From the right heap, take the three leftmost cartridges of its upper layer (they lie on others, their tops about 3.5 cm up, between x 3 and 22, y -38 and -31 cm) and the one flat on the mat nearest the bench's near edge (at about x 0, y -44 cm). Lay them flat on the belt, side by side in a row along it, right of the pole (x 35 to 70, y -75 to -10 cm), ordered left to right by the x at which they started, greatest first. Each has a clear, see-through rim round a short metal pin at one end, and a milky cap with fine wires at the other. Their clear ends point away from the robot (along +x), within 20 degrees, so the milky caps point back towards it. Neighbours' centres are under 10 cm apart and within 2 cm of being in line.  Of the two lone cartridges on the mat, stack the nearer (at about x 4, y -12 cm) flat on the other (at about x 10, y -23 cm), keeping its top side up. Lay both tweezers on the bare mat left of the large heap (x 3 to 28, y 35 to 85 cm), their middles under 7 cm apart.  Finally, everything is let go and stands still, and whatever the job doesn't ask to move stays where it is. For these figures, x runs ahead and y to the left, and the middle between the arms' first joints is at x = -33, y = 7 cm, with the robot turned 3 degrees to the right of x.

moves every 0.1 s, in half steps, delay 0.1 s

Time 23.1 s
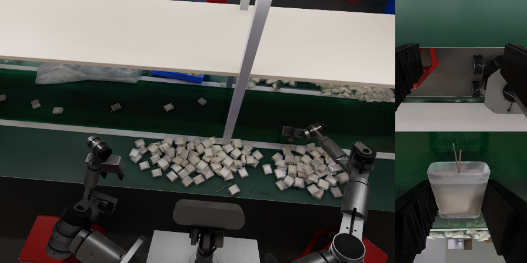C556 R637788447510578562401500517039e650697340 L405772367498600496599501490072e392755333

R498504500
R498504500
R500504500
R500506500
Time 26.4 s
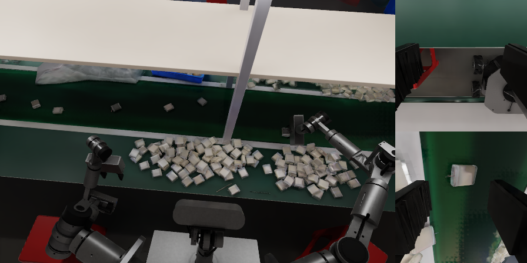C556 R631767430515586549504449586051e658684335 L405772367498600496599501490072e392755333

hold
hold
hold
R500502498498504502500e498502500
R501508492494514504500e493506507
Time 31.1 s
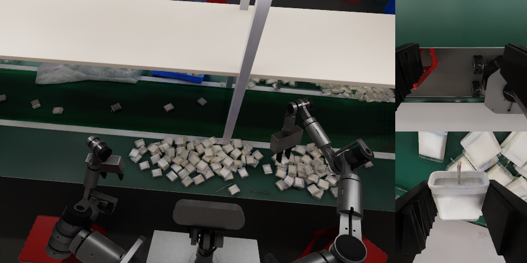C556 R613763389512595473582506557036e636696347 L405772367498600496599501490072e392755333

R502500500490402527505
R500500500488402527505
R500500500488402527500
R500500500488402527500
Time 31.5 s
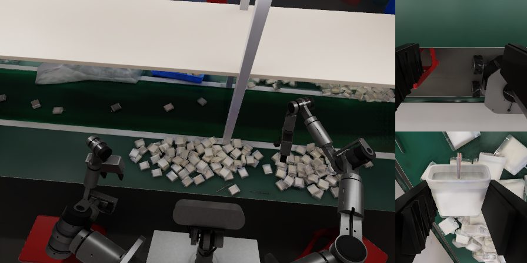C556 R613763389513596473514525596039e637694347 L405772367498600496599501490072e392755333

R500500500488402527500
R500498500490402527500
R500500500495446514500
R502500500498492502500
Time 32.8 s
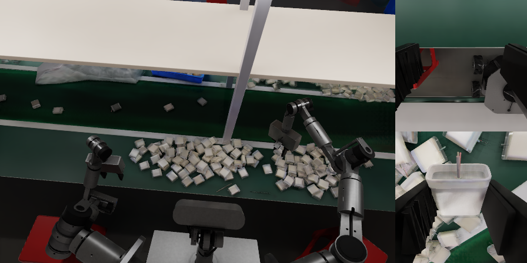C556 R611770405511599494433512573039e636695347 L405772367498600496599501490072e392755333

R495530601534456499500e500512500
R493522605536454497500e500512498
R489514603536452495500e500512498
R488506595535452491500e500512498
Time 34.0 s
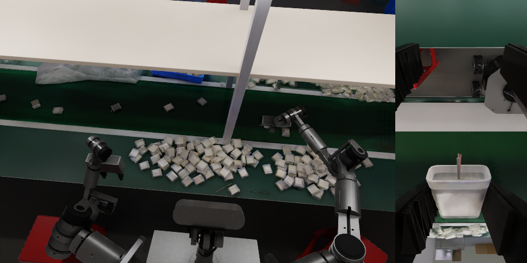C556 R605773449504584553400499509039e636700346 L405772367498600496599501490072e392755333

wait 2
R500512500
R500522500
R500528498
R500528500
R500528500
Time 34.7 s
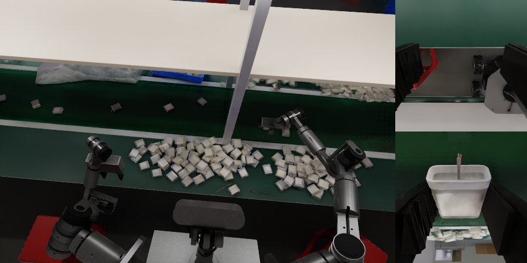C556 R605778449504584553400499509039e635702346 L405772367498600496599501490072e392755333

R500528500
R502518498
R500518498
R502526500
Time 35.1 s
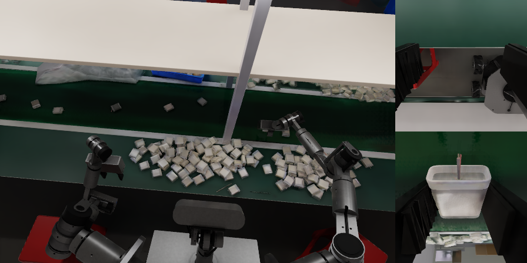C556 R605783449504584553400499509039e634705346 L405772367498600496599501490072e392755333

R500530500
R500528500
R500528498500500498500
R500528498
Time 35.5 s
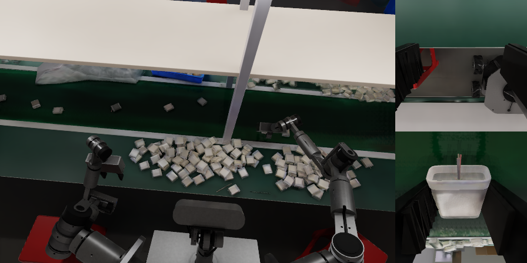C556 R605789449505584554400500509039e632707346 L405772367498600496599501490072e392755333

R500518500
R500506500500500500514
R500500500500498500512e500488502
R500496500e502486502
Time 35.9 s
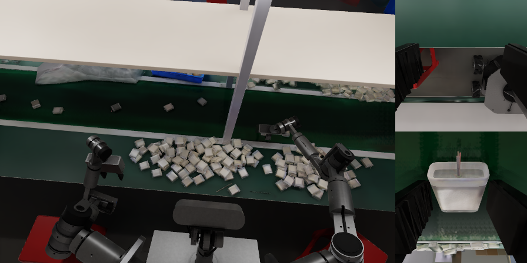C556 R606792448505585553400500508051e631708346 L405772367498600496599501490072e392755333

R502492500
R500470500
R500446500
R508426473494514503500
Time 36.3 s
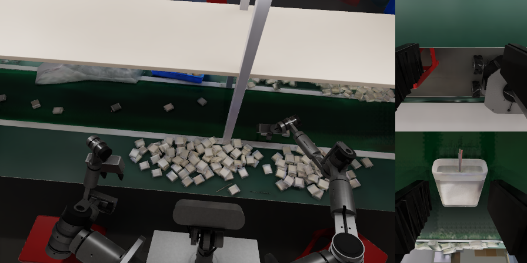C556 R605786448505585553400501508051e634704346 L405772367498600496599501490072e392755333

R515418442484526505500
R518422428484526503500
R519428420486528503500
R512460455498558520500
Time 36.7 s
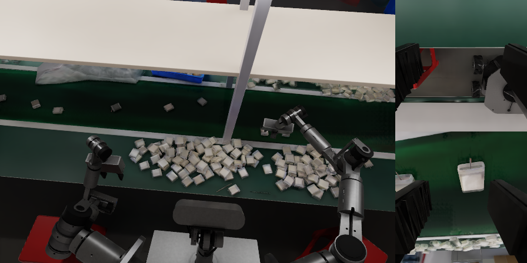C556 R609770432512591540405500530051e640695345 L405772367498600496599501490072e392755333

R503488494511588537500
R500500500512594541500
R500500500512594541500
R500500500512594541500
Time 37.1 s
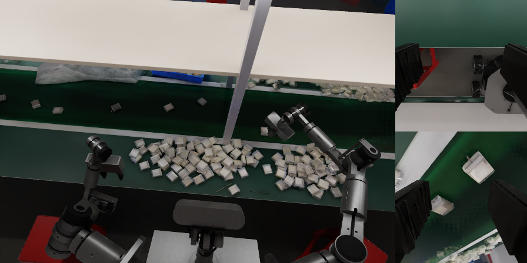C556 R610767432513591540454470584051e642694345 L405772367498600496599501490072e392755333

R500502500511594539500
R500502500508550519500
R500500500502506504500
hold
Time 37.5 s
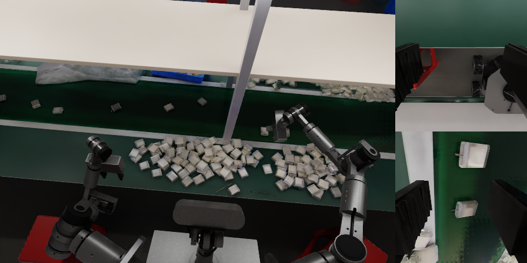C556 R610767432513591540496461592051e642695345 L405772367498600496599501490072e392755333

hold
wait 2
R505512484492506499500e492502503
R517540446475524494500e473504510
R528558403461542487500e453508516
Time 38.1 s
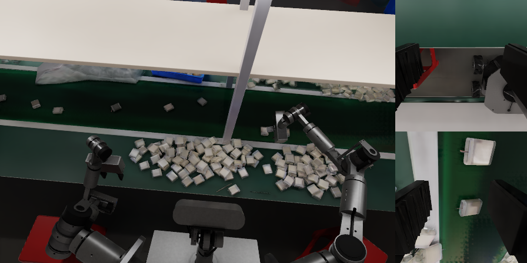C556 R613772426519594530504469595051e639696345 L405772367498600496599501490072e392755333

R531552373452552480500e441510519
R527532365454554476500e439508517
R516508386464544477500e447506513
R506498431479526484500e466504507
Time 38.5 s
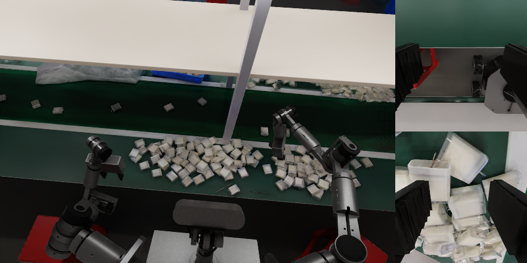C556 R619779398538592486539498592051e629697349 L405772367498600496599501490072e392755333

R500498476493510493500e484500503
hold
hold
hold
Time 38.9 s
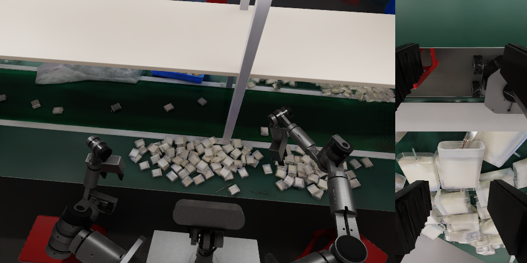C556 R619779394540590481543499590051e626698349 L405772367498600496599501490072e392755333

hold
R502512502
R502524502
R502520500498500502500
R502522500
R500526500
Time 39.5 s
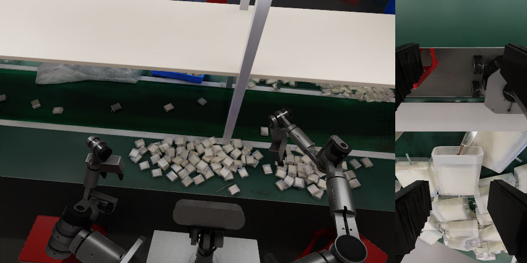C556 R620783395539590481544500590051e625699349 L405772367498600496599501490072e392755333

R500528498
R500522498
R500510498500500500495
R500502500500500500495
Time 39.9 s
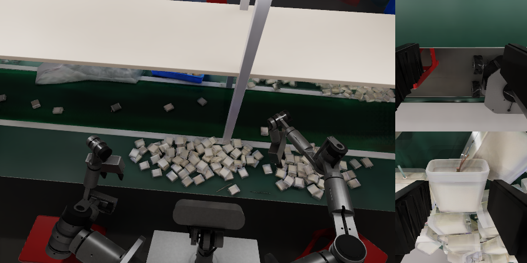C556 R619787395539590481543500590047e624701349 L405772367498600496599501490072e392755333

R500500500500500500491
R500500500500500500491
R502500500500500500491
R500500500500500500491
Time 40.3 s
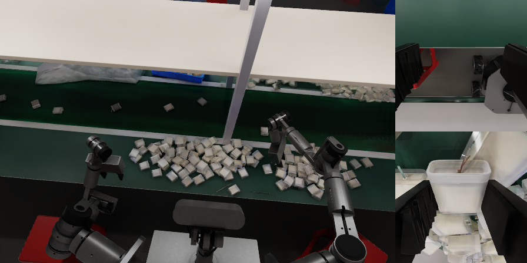C556 R619788395539590481543500590039e624702349 L405772367498600496599501490072e392755333

R500500500500500500491
R500500500500500500495
R500500500500500500495
R500470500500500500495
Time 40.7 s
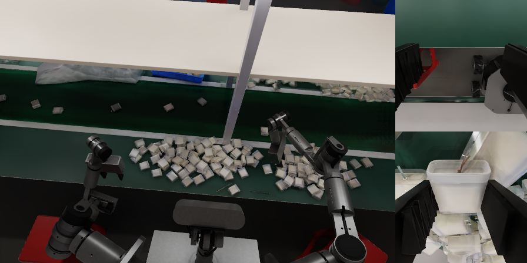C556 R619788395539590481543500590039e625700349 L405772367498600496599501490072e392755333

R500440500500500500505
R492424521506488505500
R483420538509474511500
R483418540509468513500
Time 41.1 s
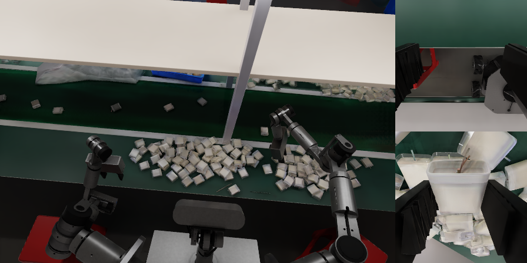C556 R618773398537592488534499594039e629694349 L405772367498600496599501490072e392755333

R483416540511468513500
R481416540511468511500
R481416538509468509500
R490452521492438503500
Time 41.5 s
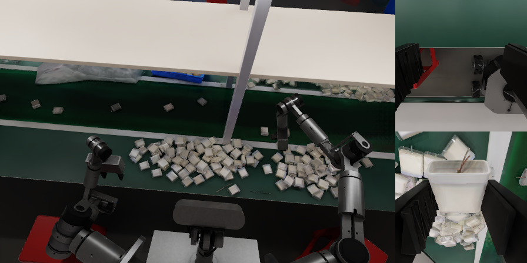C556 R614755407530595502509495599039e633686348 L405772367498600496599501490072e392755333

R499488506476408498500
R500500500472402496500
R500502500471400494500
R500500500484446497500
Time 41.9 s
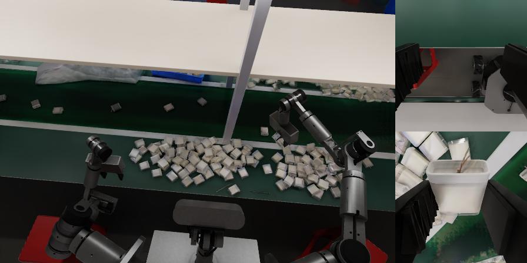C556 R613754408529595504437516576039e634683348 L405772367498600496599501490072e392755333

R500498500498494500500
hold
hold
R497506508502496502500e498502500
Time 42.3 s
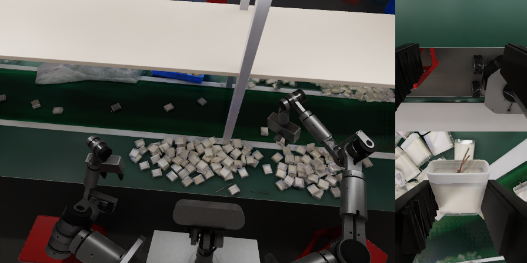C556 R613754408529596504435517574039e633683348 L405772367498600496599501490072e392755333

R484516529506488503500e494508503
R473530555510476505500e484516505
R462540573515466507500e482524506
R457544584518460504500e480530506
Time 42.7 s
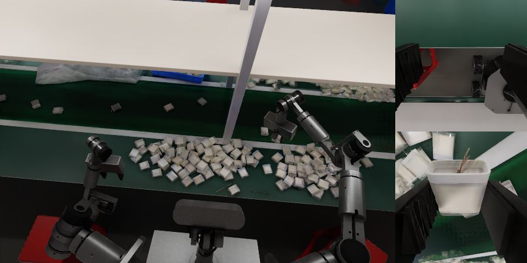C556 R607759420523596518422507562039e631686349 L405772367498600496599501490072e392755333

R452548592522454502500e476534506
R450546591524452500500e476536504
R453538584524456498500e478534504
R458532574522460496500e478532502
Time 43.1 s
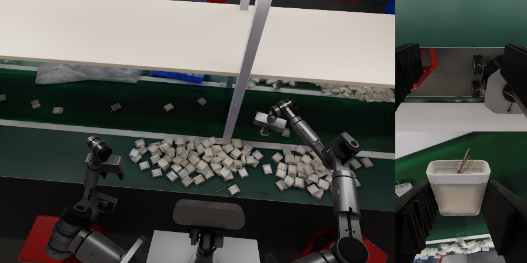C556 R596768440511590542405498530039e626693350 L405772367498600496599501490072e392755333

R465528559520466494500e480528502
R474520542514476495500e486522501
R484512521508486497500e490514501
R493506507504494500500e500504500
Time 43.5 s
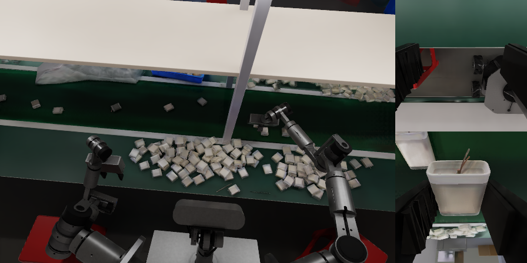C556 R589772450505584553401499510039e623697350 L405772367498600496599501490072e392755333

hold
hold
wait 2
R500510500
R500522500
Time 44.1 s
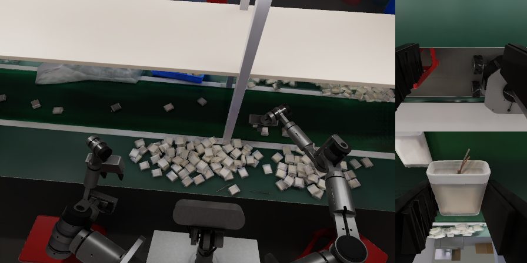C556 R589773450505584554400499510039e623698350 L405772367498600496599501490072e392755333

R500528498
R500530498
R500528500
R500528500
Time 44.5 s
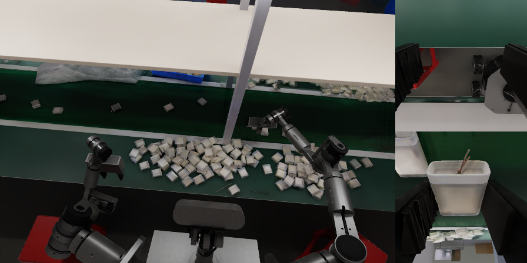C556 R590779450505584554400499510039e622701350 L405772367498600496599501490072e392755333

R500518498
R500518498
R502526500
R500530498498502498500
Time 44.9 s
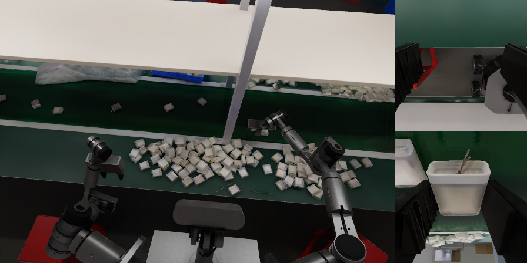C556 R590784450505584554400499510039e620703349 L405772367498600496599501490072e392755333

R500528500
R498526500
R500528498
R500518498
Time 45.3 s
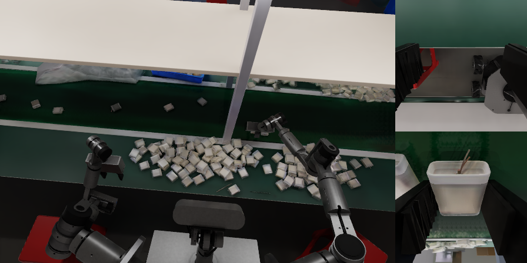C556 R590790450506585553401500511039e617706349 L405772367498600496599501490072e392755333

R500506498500500500514
R500500500500500500512
R500496500
R500494500
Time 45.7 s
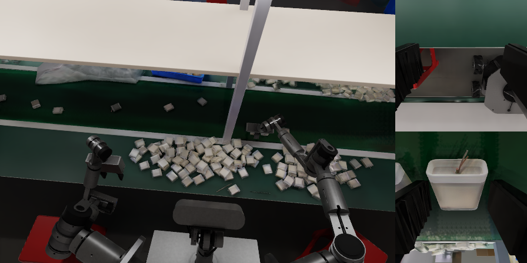C556 R590791450506585553401500510051e618706349 L405772367498600496599501490072e392755333

R500470500
R500446500
R512428475492512495500
R521418446483524489500
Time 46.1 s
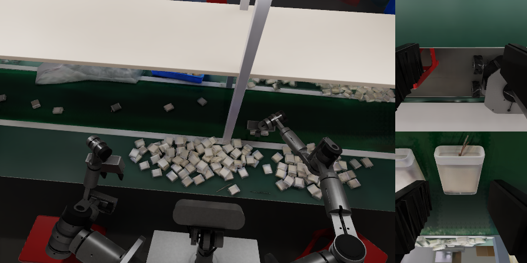C556 R591782446510587549401503515051e622701349 L405772367498600496599501490072e392755333

R522418434493512493500
R526426424
R533430421511508507500
R537434419519520516500
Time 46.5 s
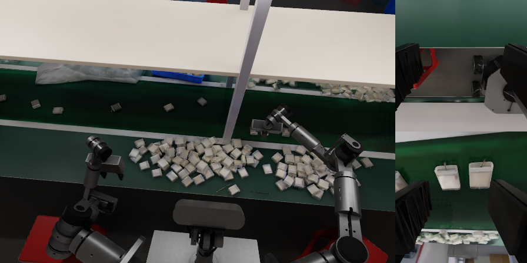C556 R596765430514587548403503524051e635691347 L405772367498600496599501490072e392755333

R524460454513512509500
R507492491
hold
hold
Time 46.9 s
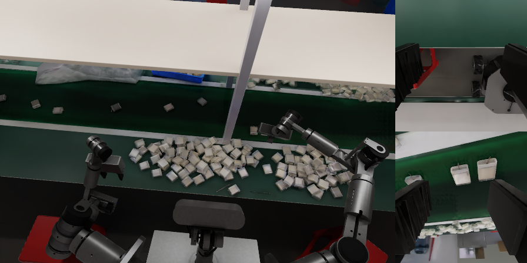C556 R599760424514584552405497530051e647687343 L405772367498600496599501490072e392755333

hold
R501504494e504500498
R510512477498504500500e512500495
R518524452496512502500e521502488
R526534430494516503500e531502483
R535540411492518503500e536500479
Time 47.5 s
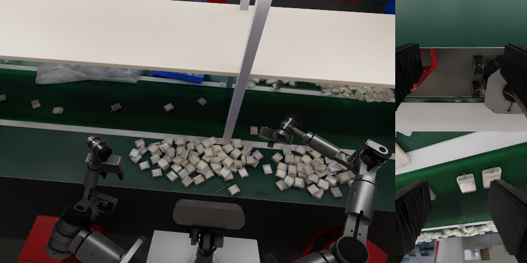C556 R602764414516586549407496537051e650687340 L405772367498600496599501490072e392755333

R539542396492520503500e540500474
R544544386492522501500e542500472
R548540379494522501500e540498471
R548534381494520501500e540496471
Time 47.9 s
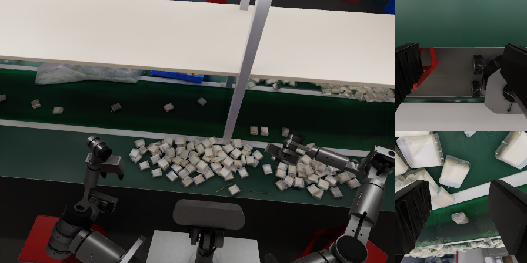C556 R612773390522589541415497553051e659687335 L405772367498600496599501490072e392755333

R545528390492520501500e534496473
R536520405494518499500e526496478
R528512427496512498500e519498482
R516506456498506500500e513498487
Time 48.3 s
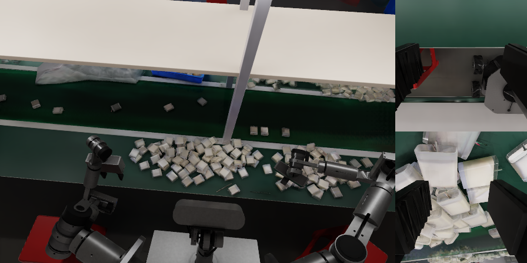C556 R619778369527590534423500563051e664686330 L405772367498600496599501490072e392755333

R507502485e506498496
hold
hold
hold
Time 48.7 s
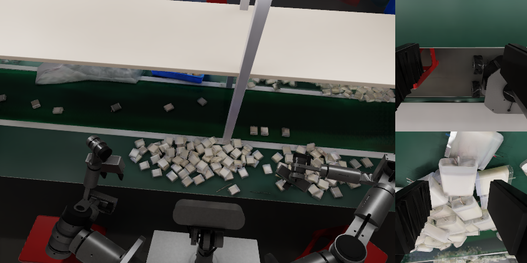C556 R621778367528590533424500564051e666686329 L405772367498600496599501490072e392755333

hold
R500512498
R500524498
R502528498500502500500
R502522498
R500522498
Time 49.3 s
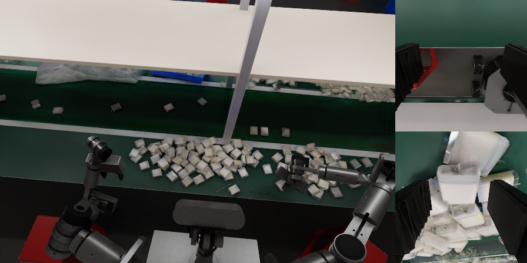C556 R621783367528590533424500565051e665688330 L405772367498600496599501490072e392755333

R500526500e489498511
R500528498e487496511
R500518500
R500508500500500500495
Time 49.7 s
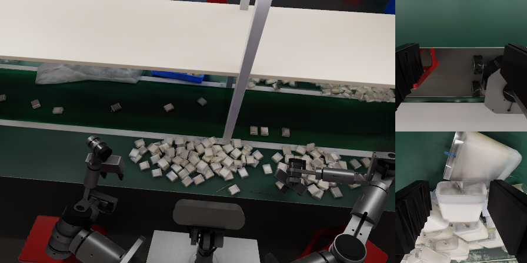C556 R621788366528590533424500565051e663688331 L405772367498600496599501490072e392755333

R500502500500500500495
R500500500500500500491
R500500500500500500495
R500500500500500500491
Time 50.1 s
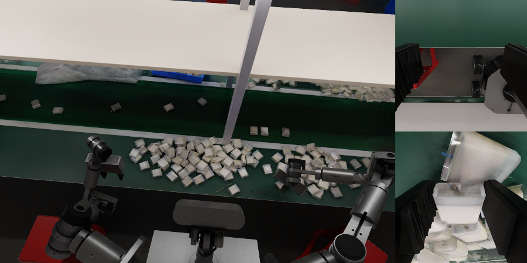C556 R621788367528590533424500565040e663688331 L405772367498600496599501490072e392755333

R500500500500500500495
R500500500500500500491
R500500500500500500495
R500500500500500500495
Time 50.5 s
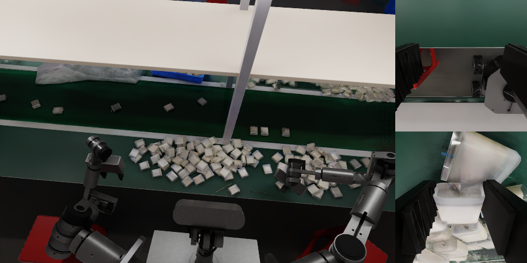C556 R621788367528590533424500565039e663688331 L405772367498600496599501490072e392755333

R500470500500500500495
R500440500500500500505
R499424534498484504500
R497420562497468506500
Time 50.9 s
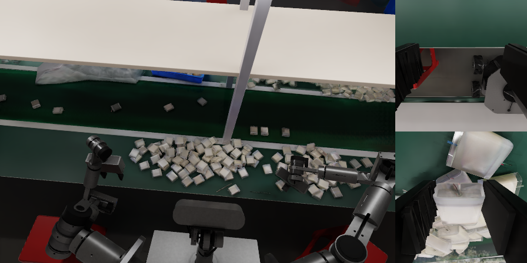C556 R621779368525591533420501560039e666684328 L405772367498600496599501490072e392755333

R501422582503468508500
R500430592507466507500
R504460552504482504500e509480485
R503490510e500488498
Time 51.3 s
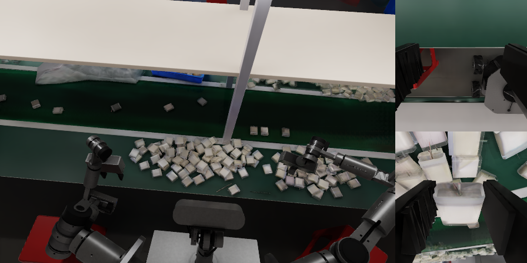C556 R621765384513591539409496541039e671678322 L405772367498600496599501490072e392755333

hold
hold
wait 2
R499500508e496502504
R493500533502496500500e491506513
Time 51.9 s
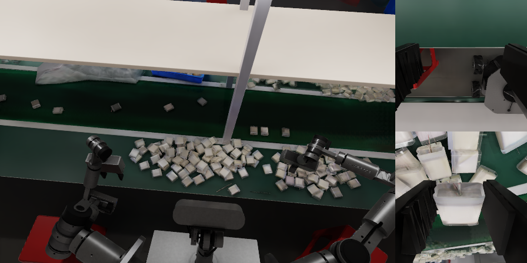C556 R621765385514591539409496542039e670678323 L405772367498600496599501490072e392755333

R485502563504490500500e482514522
R479506586506486501500e474520530
R479510602508484501500e469528535
R482514614508484499500e463536539
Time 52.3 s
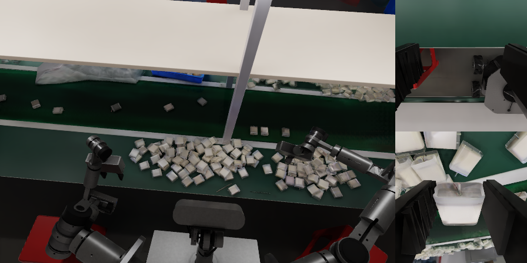C556 R617765403508589545405493531039e666682328 L405772367498600496599501490072e392755333

R484522616508484497500e457544542
R489530611508484497500e455548538
R499540602506486497500e457552532
R512548589506488496500e458554528
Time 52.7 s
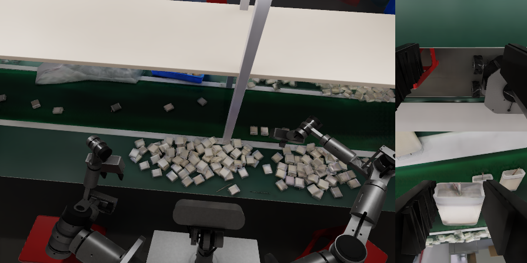C556 R615771429504586551402494518039e657691336 L405772367498600496599501490072e392755333

R516554573503490494500e460552522
R523558552501492494500e463548517
R521554536501494494500e471540511
R518546523499496494500e477532508
